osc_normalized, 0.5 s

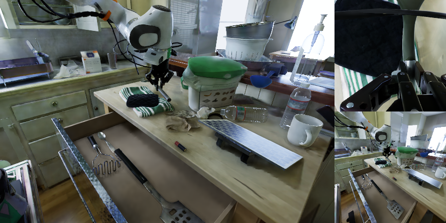R 659 93 105, 17 27 -95, 93 -37 6, 18. Camera 169 -529 389, 59 66 -46, 76 -65 2

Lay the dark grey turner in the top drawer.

[-0.217, -0.318, -0.011, 0.007, 0.023, 0.092, 1.00]
